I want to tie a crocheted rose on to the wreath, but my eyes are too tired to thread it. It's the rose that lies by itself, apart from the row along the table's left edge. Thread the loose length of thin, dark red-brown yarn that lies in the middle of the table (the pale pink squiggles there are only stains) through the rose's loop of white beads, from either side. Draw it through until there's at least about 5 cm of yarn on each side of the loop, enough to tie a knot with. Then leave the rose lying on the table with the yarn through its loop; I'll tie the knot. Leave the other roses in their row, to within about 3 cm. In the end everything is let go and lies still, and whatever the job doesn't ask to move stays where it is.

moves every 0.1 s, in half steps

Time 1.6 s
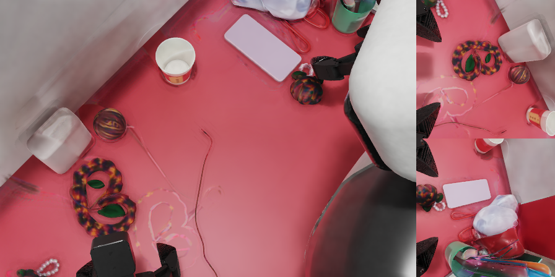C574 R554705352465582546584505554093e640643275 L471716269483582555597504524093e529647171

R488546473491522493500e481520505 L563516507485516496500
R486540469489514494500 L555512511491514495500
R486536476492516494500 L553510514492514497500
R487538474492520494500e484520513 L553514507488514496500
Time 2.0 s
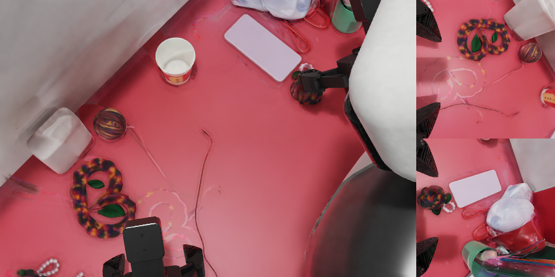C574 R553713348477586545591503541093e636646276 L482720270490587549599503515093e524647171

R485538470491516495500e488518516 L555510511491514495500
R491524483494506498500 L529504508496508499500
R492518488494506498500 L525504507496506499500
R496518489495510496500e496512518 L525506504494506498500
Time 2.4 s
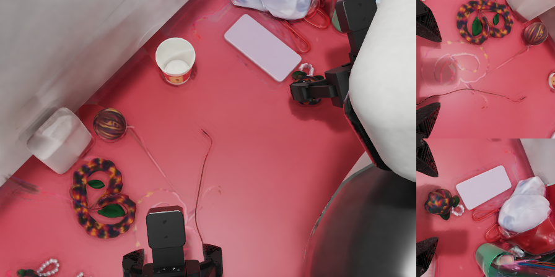C574 R552718344483589543594502533093e634649277 L489721271495589545600502509093e520649172

R490518487497508498500e503512525 L528506507495506496500
R494518488497504498500 L520504503496506499500
R493514489497504498500 L518502504
R495510493497504498500e506508525 L513502503497504500500
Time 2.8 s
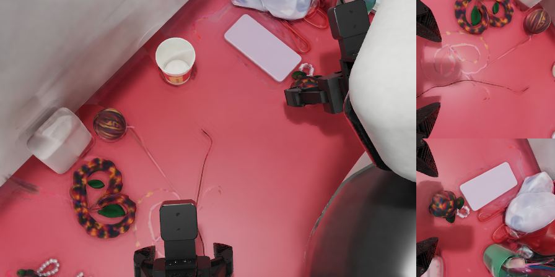C574 R551721342486590542595501530093e634650279 L493722272497590543600501506093e518650173

R497508495498504499500e514508537 L512502502
R498508496 L509502505498502499500
R496508492498502499500 L510502503498502499500
R498508496498504499500e508508529 L510502503498504499500
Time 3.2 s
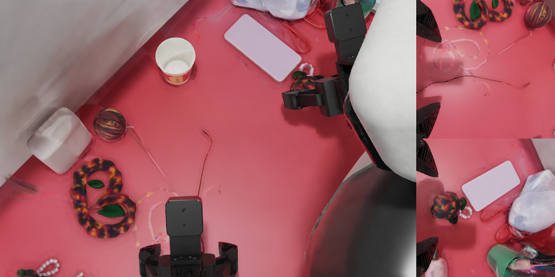C574 R551722341488590541596500528093e635651283 L495723272498591542600500504093e517651175

R497506498e515506542 L508502499
R497504498 Le508504503
Le510504503
L507502501
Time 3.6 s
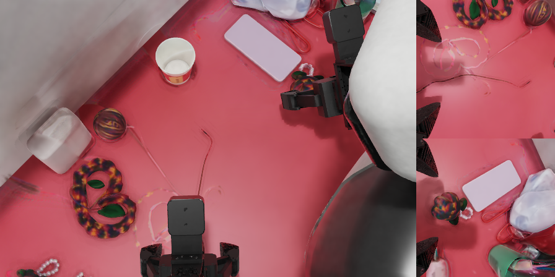C574 R550723341489591541596500526093e637652289 L495723272499591541600500503093e518651175

L503502500
hold
hold
hold
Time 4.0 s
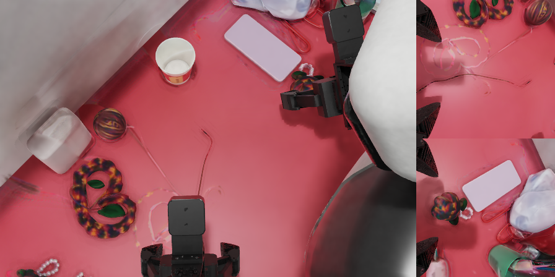C574 R550723341489591541596500526093e637652289 L495723272499591541600500503093e517651175

hold
hold
Le473494496
Le443486491
L484496498e428480491
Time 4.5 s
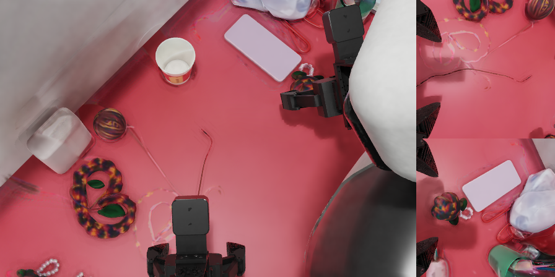C574 R550723341489591541596500526093e637652289 L499723273502591542600497503093e512650174

L481496498e427476493
L471498495498498509500e421472493
L461498492497498510500e414466496
L458496492497498510500e410460497
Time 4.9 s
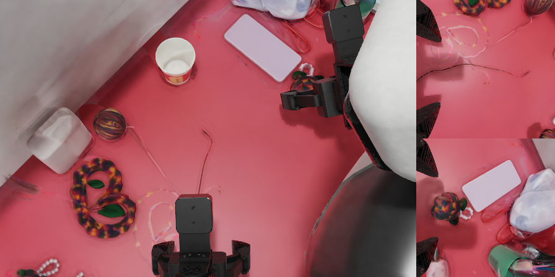C574 R550723341489591541596500526093e637652289 L500723273504591542600495502093e502646173

L462498493497498510500e408454501
L477496494498496506500e396444502
L483498492e383434506
L482500488496496505500e384430510
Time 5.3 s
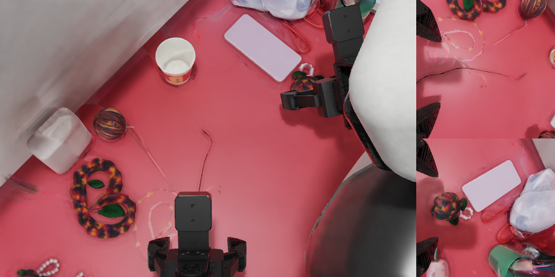C574 R550723341489591541596500526093e637652289 L499722275501590544600498501093e489640174

L478504480495494503500e396432515
L476506476492494504500e417438518
L476504476492492504500e427444521
L473502476492490504500e433442523
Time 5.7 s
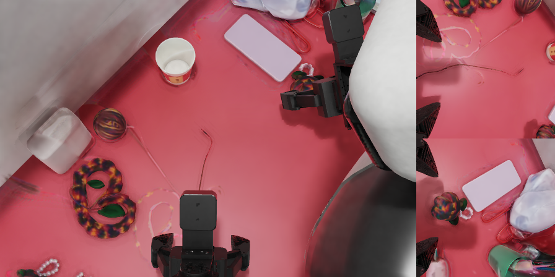C574 R550723341489591541596500526093e637652289 L500722276503589545600498497093e474631178

L467504471491488505500
L461506469491486505500
L463498486495488503500
L468494498498490503500
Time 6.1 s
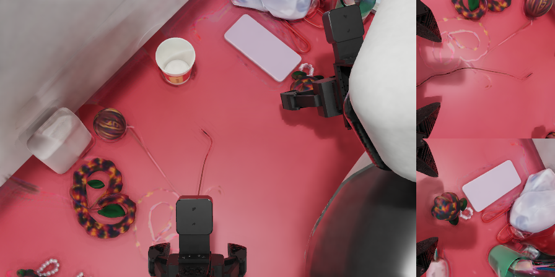C574 R550723341489591541596500526093e637652289 L498723272500591541600499501093e470628179

L479496501500494503500
L490500497
L495500496
hold
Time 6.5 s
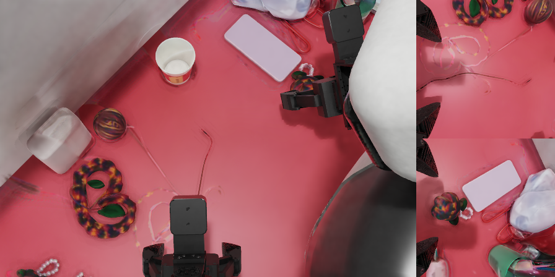C574 R550723341489591541596500526093e637652289 L496723272499591541600500503093e469627179

hold
hold
hold
R499512502500514500489 L501518524500498500460
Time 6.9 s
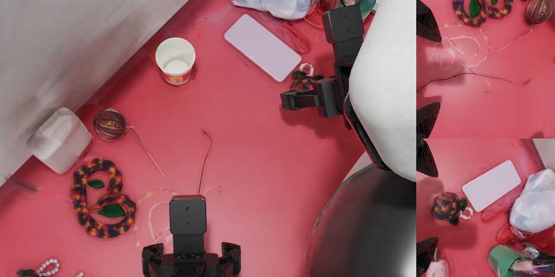C574 R550723341490590541597500524092e637652289 L496724273499591541600500503090e470628180

R495522503500526500489 L502532545500498500460
R494518498498518499490e485512509 L506524541500500500460
R494516501498512499495e499512530 L501520534500500500460
R495518506500508500500 L502522532500500500467
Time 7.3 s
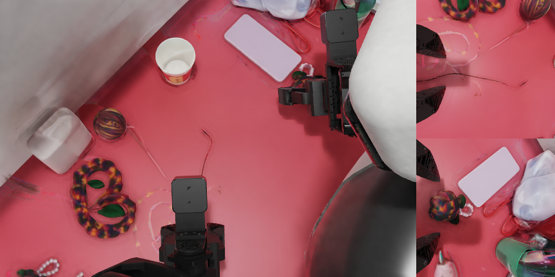C574 R550727342496591542599500511081e633654289 L496729281498591541600500504039e471636186

R496518502499508502500 L504522531500500500478
R498514503500506500500e501506521 L504516524501500498489
R498516506e505506535 L502514514
R498516506 L504512508
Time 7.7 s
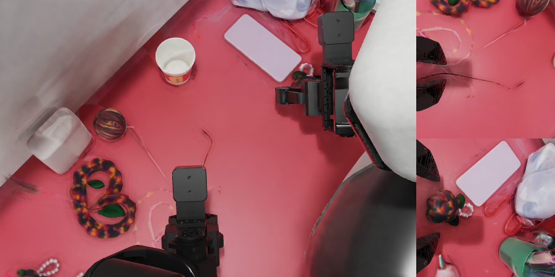C574 R549730343497591542600500508081e633656293 L496732284498591541600500504023e472640189

R499514504 L505508507
R499512504 L503506505
R499510504e506502528 L501506506
R499510507e508502532 L502506504
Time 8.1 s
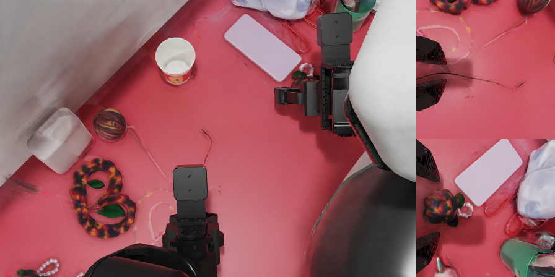C574 R549733344497591542600500507081e633656296 L496734285498591541600500504023e473641190

R498506503 L503504505
L503506502
L503508502
L503508500
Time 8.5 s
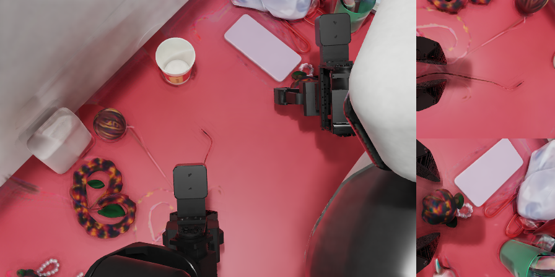C574 R549733344497591542600500508081e633656298 L496734286498591542600500504023e473641190

Re504500511 L502506497
L500500500
L500500500
hold
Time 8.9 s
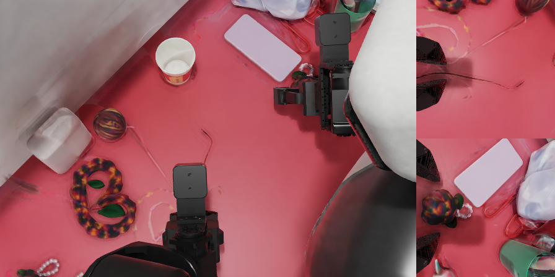C574 R549733344497591542600500508081e634656299 L496734286499591541600500504023e473641190

hold
hold
L500502500
L500504500
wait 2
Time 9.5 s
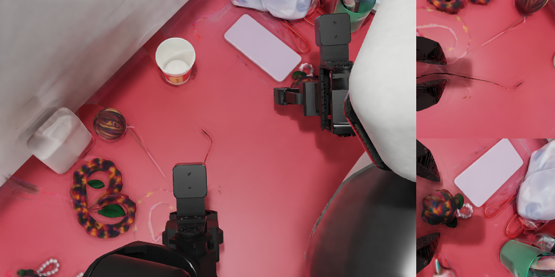C574 R549733344497591542600500508081e634656299 L496734286499591542600500504023e473641191

hold
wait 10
R500500500500500500460 L500504497500500500478
R500500500500500500460 L500504497500500500478
R500500500500500500460 L501504496500500500486
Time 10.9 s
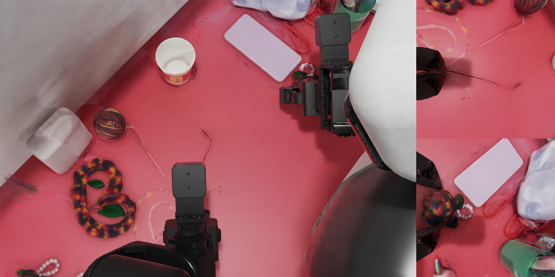C574 R549733344497591542600500508055e634656299 L496734287498591542600500504000e473641190

R500500500500500500460 L504504495
R500500500500500500460 L504504495
R500500500500500500460 L504504495
R500500500500500500460 L504504495
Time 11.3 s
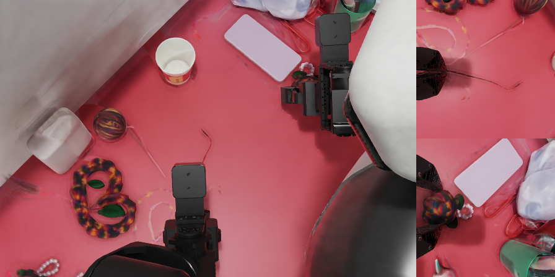C574 R549733344497591542600500508052e634656299 L496734287498591543600500504000e473641190

L504504495
L504504495
L504504495
L504504495
L504504495
L504504495
L504504495
L504504495
L504504495
L504504495
L504504495
L504504495
R495482496494492508490 L503484492498492496500
R491464493486482514490 L503464492496484492500
R494454498488480516490 L497448500499482492500
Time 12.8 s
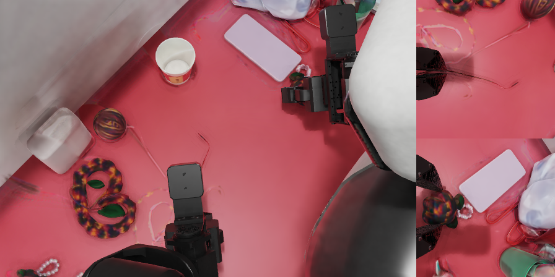C574 R547729342487593535598507516052e638654303 L497730285499592540599496512001e473640189

R494452501489480517490 L493446505501482493500
R500472500493488509490 L495468503500490497500
R503490505 L498486506
L502494504
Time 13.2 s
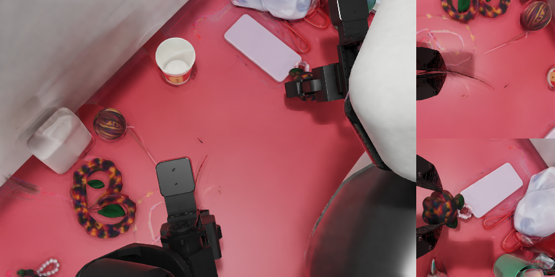C574 R547725342480593529597514522052e644650308 L496726284499592539598494518001e472639188

L501496506
L501496506
L501496506
L502496504
hold
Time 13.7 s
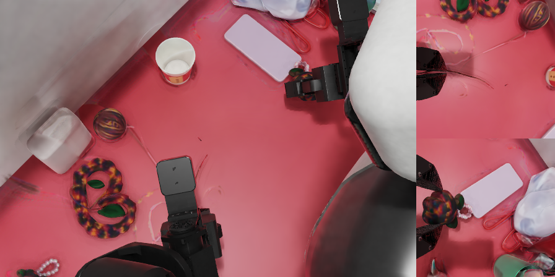C574 R547725342480593529596514522052e644650308 L496725285499592539598494518001e472639188

hold
hold
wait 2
R491498493495492506490 L500492500498486493500
R484498485490484513490 L500486500497472485500
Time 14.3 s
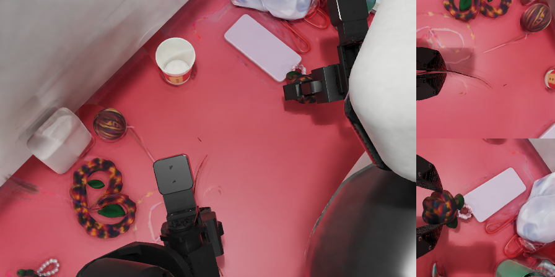C574 R546724340477594527596516524052e644650308 L497724285499592539597492522001e472639188

R484498488490482513490 L497486500495466483500
R484498488490482513490 L495488496494466485500
R483498486489482514490 L498488499495466483500
R486500486488484511490 L498488499495466483500
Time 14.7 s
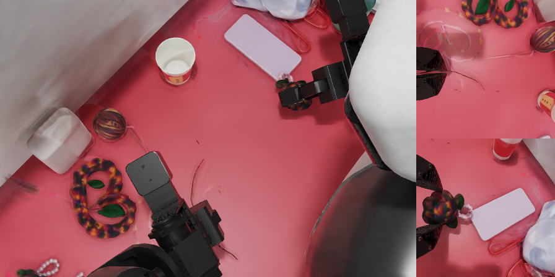C574 R541723336463592513588531536052e648646316 L497720285502593536585479548001e474639186

R486500489488484511490 L497488495494468485500
R483500489489482514490 L497488495494468485500
R483500492490482513490 L498490496495466483500
R483500489488482511490 L498494496495466483500
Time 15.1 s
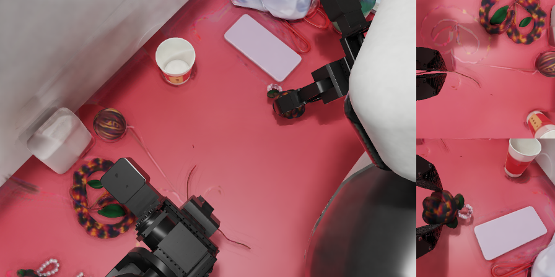C574 R537723331453588498579543544052e649644323 L497718285505594533568472568001e476639184

R482498491489482514490 L498496493492468484500
R483500492489484514490 L498496493492468484500
R483502489488484511490 L498496496495466483500
R480500489490482513490 L499496494495466483500
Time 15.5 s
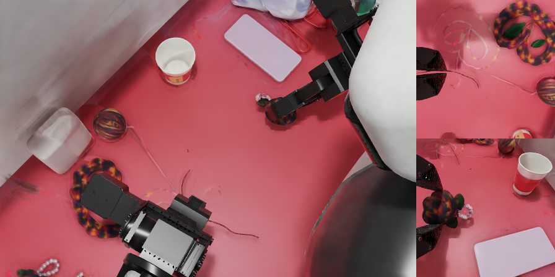C574 R533722328445582483567555549052e647643329 L496717284509595531545469583001e478640182

R480498487489482514490 L499496492495466483500
R482500488487482513490 L498496493495468483500
R482500488487482513490 L499500492495468483500
R480500489489482514490 L496502492494466485500
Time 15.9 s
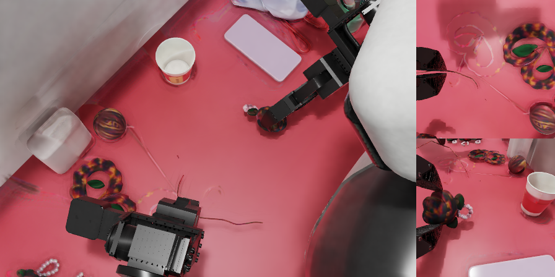C574 R529721324440573467554567551052e644644336 L496716282513594530519468593001e481640179

R482502488490482513490 L497504490494466482500
R482502488490484513490 L497504490495468483500
R480500489489484514490 L495506491495468483500
R482500488489482514490 L496506492495466483500
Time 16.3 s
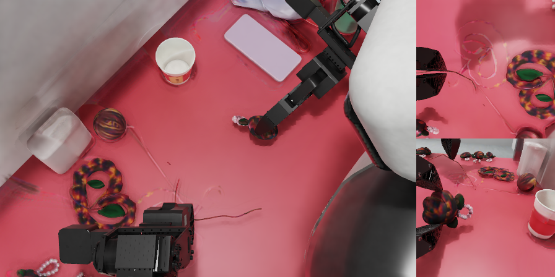C574 R526721320438564455541576551052e639646340 L495717281517594530496470595001e484640177

R480500489490482513490 L493508492495466483500
R480500487488482511490 L497508490497466482500
R479500488487482513490 L493508489495466483500
R479500488489482514490 L493510489494468485500
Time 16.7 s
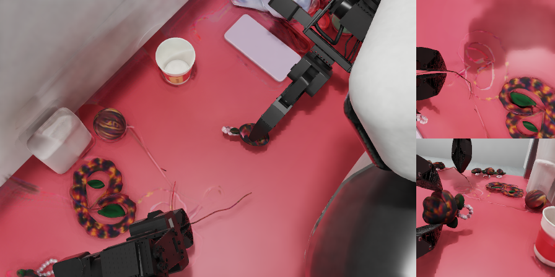C574 R522720316439551439524585548052e630649345 L494718279521592532466477591001e488641175

R480500487489482514490 L492512491495466483500
R480500484489482514490 L493516489495466483500
R478500485490482513490 L490520484494466482500
R478498485488482511490 L490520484494466482500
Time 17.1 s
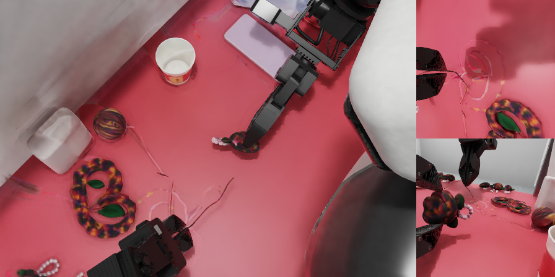C574 R518719312444539427509590542052e621651348 L493721277525590534442486580001e493643174

R485500493494490508490 L490514490496480492500
R489502494495492506490 L493512492498482493500
R489502491493490509490 L492514491496478489500
R486502492494490508490 L493516489496480489500
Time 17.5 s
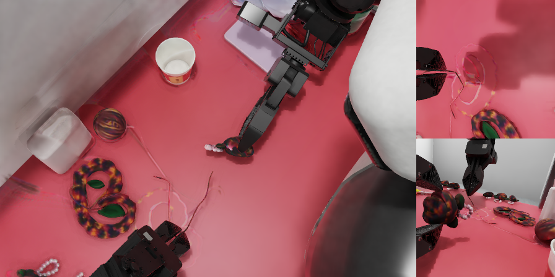C574 R515719310447531421500593537052e615653350 L491723275527589536430492571001e497645173

R492502497498494503490 L495510493497488495500
R493500499498494503490 L496508492498490496500
R492500497496494505490 L498508493498488493500
R488502496495494506490 L495510491498486493500
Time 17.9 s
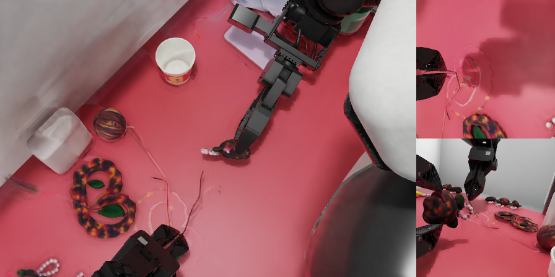C574 R514718309450528418496594535052e611653351 L491724275527589537425495566001e499645173

R492502497496494505490 L495510493497488495500
R494502498498494503490 L495510493497488495500
R494500498498494506490 L497508495498490496500
R496502499 L497506495498494499500
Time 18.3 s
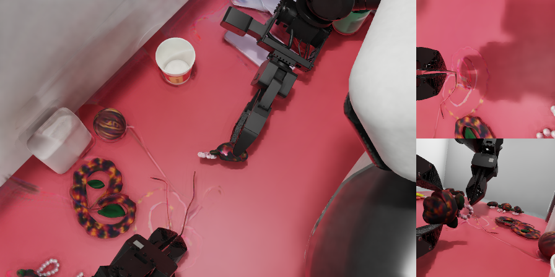C574 R513718307453523415491595531052e607654351 L490725274527588538420499560001e501646173

L501504496
L500504497
hold
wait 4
L513498503
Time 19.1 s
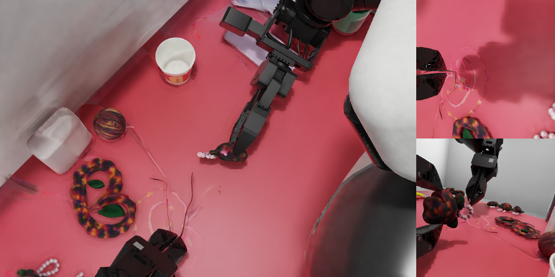C574 R513718308453524415491594531052e606654351 L490726273527589538419499559001e502647173

L525496507
L533492513
L530492516
L522494520
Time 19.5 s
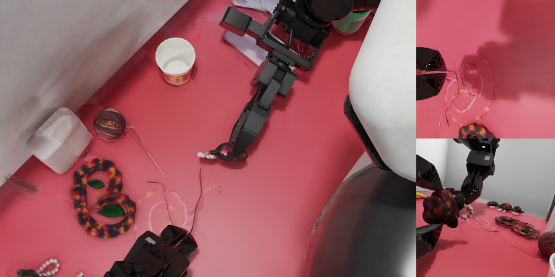C574 R513718308453524415491594531052e606654351 L495725275527589538419499559001e503648174

L515494522
L508494522
L505496522
L503498522
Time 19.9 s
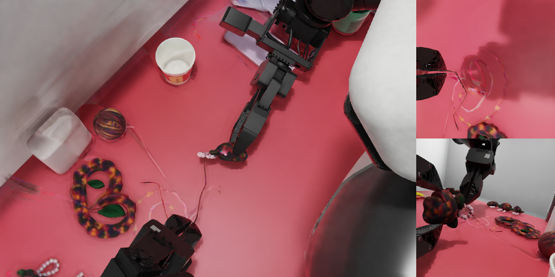C574 R513718308453524415491594531052e606654351 L496725280527589538419499559001e503651178

L503502522
L503504528
L504506534
L502504542
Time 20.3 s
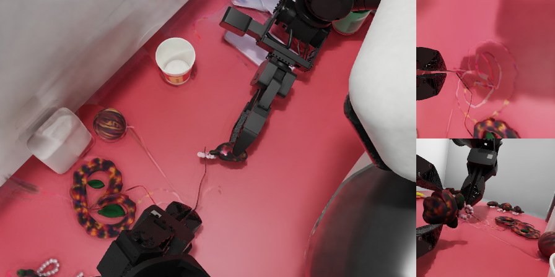C574 R513718308453524415491594531052e607654351 L496726286527589538419499559001e502654183

L503504548
R500502497507506498490 L508502547
R498502496512512497490 L512502543
R504496495506508499490 L512500527
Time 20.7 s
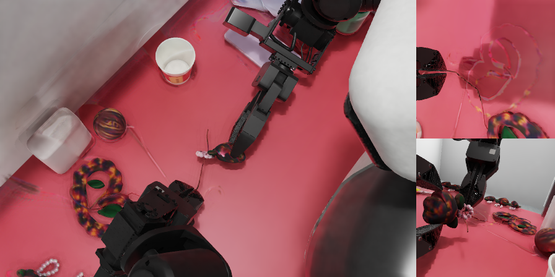C574 R512719307449529419493593537052e611654350 L497726294527588538419499559001e502659191

R505500494508510499490 L510502523
R499504494514514498490 L508506522
R503502490511512499490 L511504522
R502500494508506499490 L507502513
